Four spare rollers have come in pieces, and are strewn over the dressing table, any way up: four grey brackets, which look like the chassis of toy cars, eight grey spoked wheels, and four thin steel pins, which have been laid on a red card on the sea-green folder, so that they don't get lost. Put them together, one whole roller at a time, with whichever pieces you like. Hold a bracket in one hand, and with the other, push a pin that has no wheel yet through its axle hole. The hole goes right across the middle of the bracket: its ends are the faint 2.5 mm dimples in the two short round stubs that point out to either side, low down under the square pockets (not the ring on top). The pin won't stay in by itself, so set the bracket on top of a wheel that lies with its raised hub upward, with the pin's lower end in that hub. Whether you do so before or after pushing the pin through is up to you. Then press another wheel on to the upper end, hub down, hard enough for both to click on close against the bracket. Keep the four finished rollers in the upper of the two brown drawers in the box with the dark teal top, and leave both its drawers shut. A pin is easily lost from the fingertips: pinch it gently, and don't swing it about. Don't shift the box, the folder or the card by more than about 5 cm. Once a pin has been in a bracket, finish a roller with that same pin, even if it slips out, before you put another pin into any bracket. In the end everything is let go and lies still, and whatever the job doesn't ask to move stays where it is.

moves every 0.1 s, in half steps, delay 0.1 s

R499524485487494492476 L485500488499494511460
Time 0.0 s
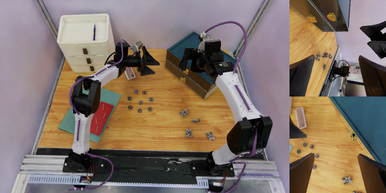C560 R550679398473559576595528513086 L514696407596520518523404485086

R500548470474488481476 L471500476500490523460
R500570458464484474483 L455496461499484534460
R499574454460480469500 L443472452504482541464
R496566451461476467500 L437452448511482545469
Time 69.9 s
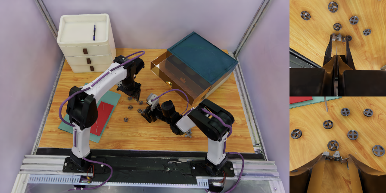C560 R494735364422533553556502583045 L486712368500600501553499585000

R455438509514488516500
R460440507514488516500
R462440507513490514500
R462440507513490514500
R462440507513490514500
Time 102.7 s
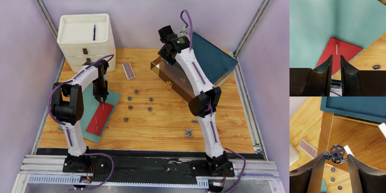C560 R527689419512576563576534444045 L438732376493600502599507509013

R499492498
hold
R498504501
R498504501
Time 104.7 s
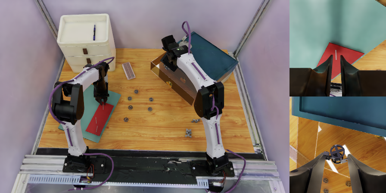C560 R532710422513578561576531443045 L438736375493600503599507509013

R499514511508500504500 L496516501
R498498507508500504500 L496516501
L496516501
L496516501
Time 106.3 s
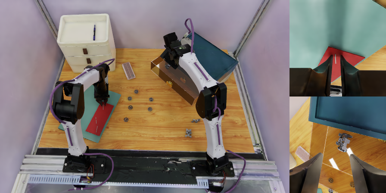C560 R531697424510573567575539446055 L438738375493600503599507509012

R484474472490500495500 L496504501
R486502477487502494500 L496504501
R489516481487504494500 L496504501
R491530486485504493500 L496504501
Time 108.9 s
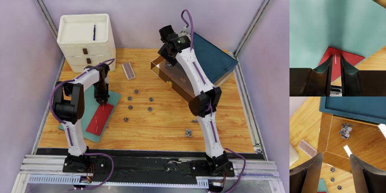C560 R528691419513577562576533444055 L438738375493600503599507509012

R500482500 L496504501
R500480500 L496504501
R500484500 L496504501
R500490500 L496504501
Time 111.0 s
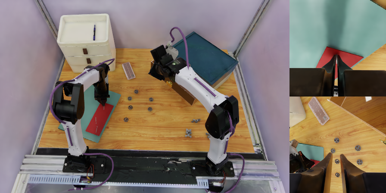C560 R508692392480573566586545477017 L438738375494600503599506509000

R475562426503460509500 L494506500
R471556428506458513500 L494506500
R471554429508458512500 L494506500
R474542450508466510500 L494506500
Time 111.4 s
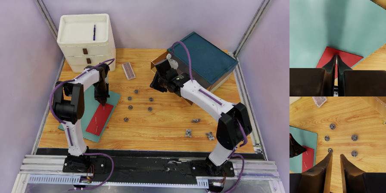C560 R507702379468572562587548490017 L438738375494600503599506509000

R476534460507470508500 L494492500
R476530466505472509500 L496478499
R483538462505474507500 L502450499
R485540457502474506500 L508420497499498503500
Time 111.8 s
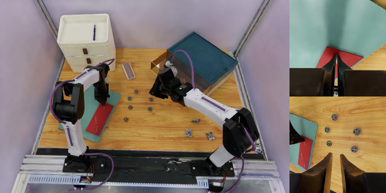C560 R506705374459568561586551501017 L438738376494600503599506509000

R484534465501478504500 L513412500
R483534463501478504500 L542414498505494484500
R484536461501476504500 L568424489506492468500
R487544451501474504500 L597430486507488453500
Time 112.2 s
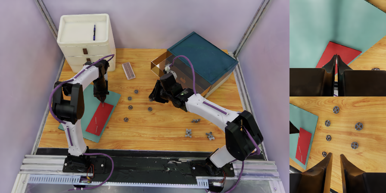C560 R505708369453566559585553507017 L439732377495600503599505510000

R489546449499474504500 L617430489510488444500
R489546449502472506500 L625436489510486437500
R487544450502472506500 L630442491511486435500
R487544450502472506500 L632444497513484434500
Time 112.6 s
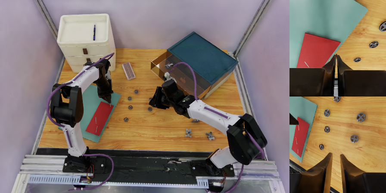C560 R506714362447565554582554516017 L454729374520598505596480517000

R485540450502472506500 L634440502515484433500
R487530462502478506500 L637434505518486430500
R489522474501482504500 L637430510518486430500
R490516484501488502500 L635426511518486430500
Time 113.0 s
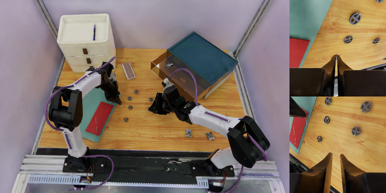C560 R505716358442563551580556522017 L469729373542590511587456524000

R491516486500490500500 L634424515520486430500
R493520486497490499500 L628422515519488432500
R495522485497490499500 L620418516520490434500
R498520488497492499500 L614414518520490436500
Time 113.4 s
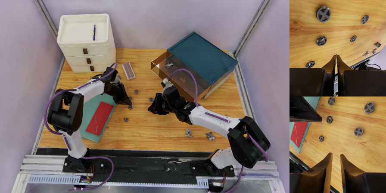C560 R504716357440562551579556524017 L482729372559579517574439528000

R499518492497494499500 L605412515520492440500
R499514496 L583412514519496451500
R497510499 L569412504518500460500
R500510500 L558414495517502469500
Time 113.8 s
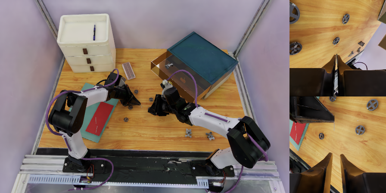C560 R504717356438562549578557527017 L491727373570567524561426530000

R502510499 L551422482514504474500
R502506499 L546426480511506477500
L541432484510504480500
L536436488511504482500
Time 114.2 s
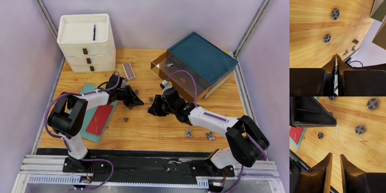C560 R504718356439562548578556526017 L495725370573563525557423529000

L535438486511504483500
L535438486511504483500
L532438489512504485500
L527440493512504485500
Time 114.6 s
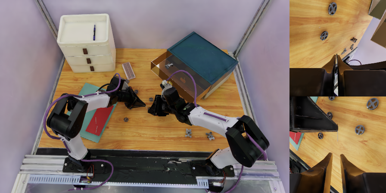C560 R504718356439562548578556526017 L498724368575562525555422529000

L523442498511504488500
L521444499511504488500
L521444499511504488500
L521444499511504488500
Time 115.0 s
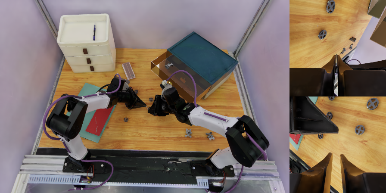C560 R504718356439562548578556526017 L498724367575561525555421529000

L521444499511504488500
L519448500511504490500
L513464502507504491500
L508482504502504495500
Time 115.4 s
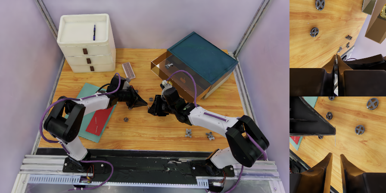C560 R504718356439562548578556526017 L500718367577557528552418525000

L505492502
L503496503
hold
L498506501
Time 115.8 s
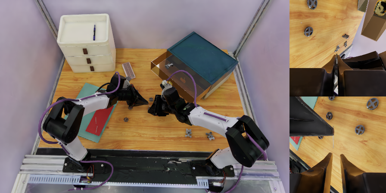C560 R504718356439562548578556526017 L501716367579555527550417523000

L498508501
L498510501
L498510501
L496512499
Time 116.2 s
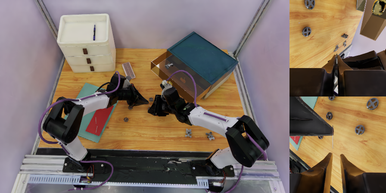C560 R504718356439562548578556526017 L501715368579555527550416523000

L497512499
L497508499
L499504498
hold
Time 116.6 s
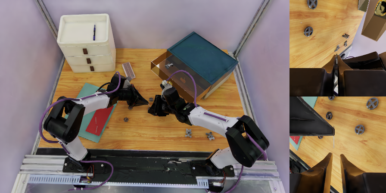C560 R504718356439563548578556526017 L501717367579556526551417524000

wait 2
L504502492503498501500
L507502485504496501500
L507504485504494501500
L508502480504496501500
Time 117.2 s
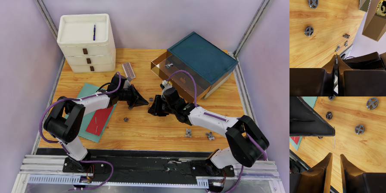C560 R504718356439563548578556526017 L502718366578557526552418524000

L506496481504496499500
L506488485506496498500
L505486484506494498500
L506486481506496498500
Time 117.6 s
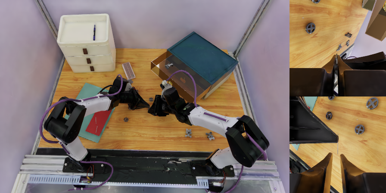C560 R504718356439563548578556526017 L503719364578558525552419525000

L504486482508496497500
L502486489508496497500
L499488492506494498500
L499486496506494498500
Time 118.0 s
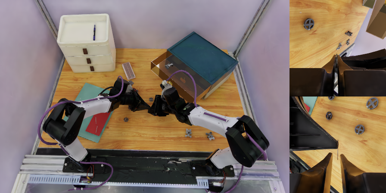C560 R504718356439563548578556526017 L503719362577558526552419525000

L499488496506496498500
L499488496506496498500
L499488496506498498500
L499488496505498496500
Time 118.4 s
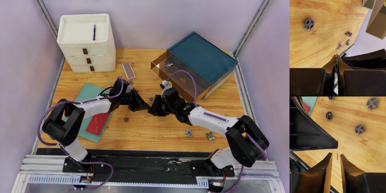C560 R504718356439563548578556526017 L503718362577558527552419525000

L502492499
hold
hold
R500500500500500500494
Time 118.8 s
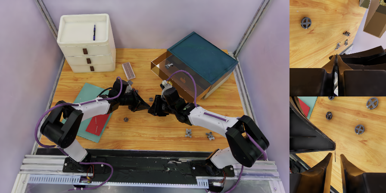C560 R504718356439563548578556526017 L503717361578556529551417524000

R500500500500500500494
R500500500500500500491 L497504499
R500500500500500500493 L499504498
R500500500500500500495 L499504498
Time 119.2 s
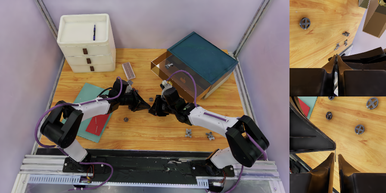C560 R504718356439563548578556526002 L503717362578556529550417524000

L497504499
L497504499
L499504498
L499504498
L499504498499500503514
L499504498499500503512
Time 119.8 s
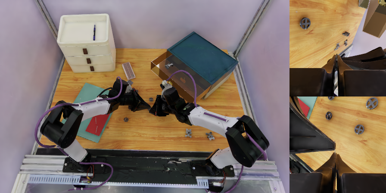C560 R504718356439563548579556526000 L503717362578556529550417524002

L499504498498500501510
hold
L499504498
hold
L488500508
L478496516
L475494519
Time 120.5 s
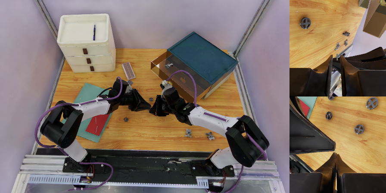C560 R504718356439563548579556526000 L503717361578556528551417525013

L474488522497508499507
L479482518497514497507
L486480515498516494505
R500498500508488504500 L494484506493528492500
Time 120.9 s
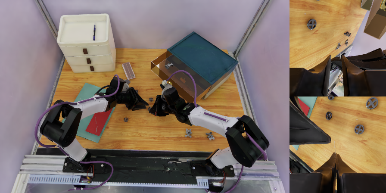C560 R504718356439563548579556526000 L499716364578557526551418526019

R498498501515474507500 L496488495486538490500
R497498499525462510500 L498488494479546488500
R497498499530454513500 L495486487476548487500
R493494498535450515500 L493486479476548485500
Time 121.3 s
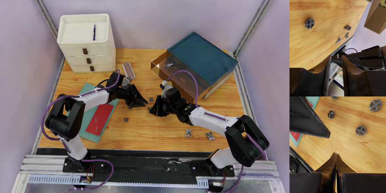C560 R504719356432558545573557537000 L499716365582556508553419525019

R489488498537446517500 L493486473476548485500
R488486496540446518500 L490486472476544485500
R487484494540444518500 L489484474478540484500
R489484491537448517500 L487482475478536484500
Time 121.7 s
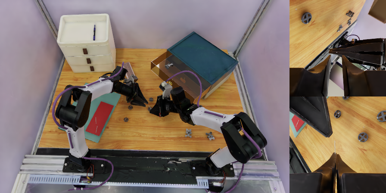C560 R504720356420548536560555559000 L500716364584553486554419522019

R490484491535452515500 L488482477478534484500
R492484488532456514500 L486480479478532484500
R494488487531458515500 L486480479478528484500
R496490489528458514500 L486478477478526484500
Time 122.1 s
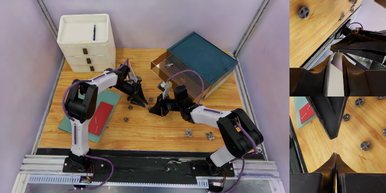C560 R503718356412539526544550575000 L499716363582548469555419520019

R496492489528460514500 L486476479478524486500
R497490491523468511500 L488474485483516487500
R495484491518476511500 L489474487485510488500
R494482496515484507500 L489474487488504489500
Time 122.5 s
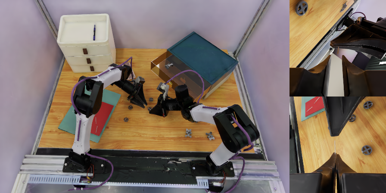C560 R503719355408535517532545583000 L498716361579545458556419519019

R497482499511490507500 L494474496490500491500
R498486501508492506500 L496478501492498490500
R498486501508494504500 L498480505493498492500
R498488501508494504500 L498484505493498492500
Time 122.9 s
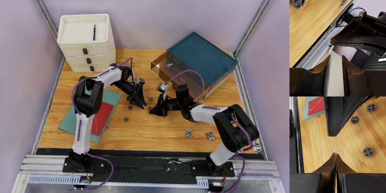C560 R503719355407533515529544585000 L498714360580542457554418520019

R498492501505496502500 L498490505494498496500
R499492503
R499494504
R499496503
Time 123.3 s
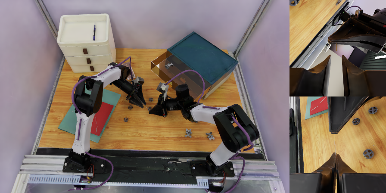C560 R503718354406531513527542587000 L498713360581539456552418523019

R499496503
R499496503
R499496503
R499496503
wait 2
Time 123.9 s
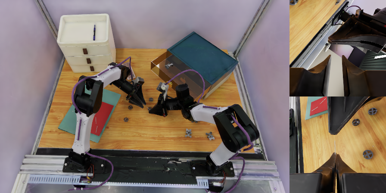C560 R503717355406531514526542587000 L498713360581539456552418523019

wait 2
L507504495502498499500
L514506493504496501500
L514506491
L515502488
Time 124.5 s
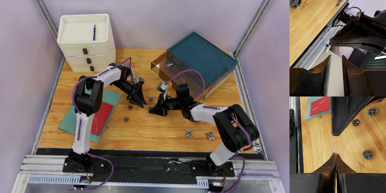C560 R503717355406531514526542587000 L498716360581540458552418524019

L519490489
L520486485
L521484482
L519482483
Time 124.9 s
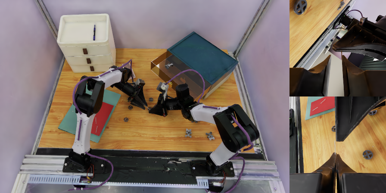C560 R503717355406531514526542587000 L500718360581540458553419524019

L518480483
L514476487505500496500
L511474488505500496500
L507472489505502496500
